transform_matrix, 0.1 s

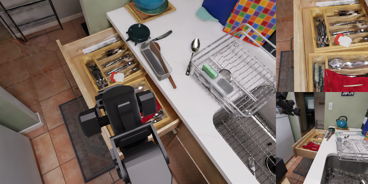R 48 371 535, 11 81 -58, 99 -14 -1, 86. Camera -9 150 982, 25 42 -87, 87 -50 1
matrix: 0.093 0.990 0.107 0.048 0.575 -0.141 0.806 0.371 0.813 -0.013 -0.583 0.535; gripper: 0.086

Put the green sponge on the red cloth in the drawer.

matrix: 0.238 0.920 0.312 0.137 0.450 -0.389 0.804 0.375 0.861 -0.051 -0.506 0.539
